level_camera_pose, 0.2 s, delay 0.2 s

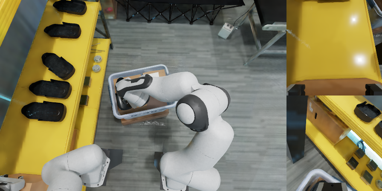R -137 990 333, -62 78 -13, -60 -36 72, 0. L -697 932 -136, 2 96 27, 100 0 -10, 70. Camera 1120, 0 94 33, 100 0 0
R466748333438578487440464572000 L326733216502596527600500490070

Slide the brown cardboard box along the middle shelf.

R480750339446584491445473579000 L318733203503596528600500491070
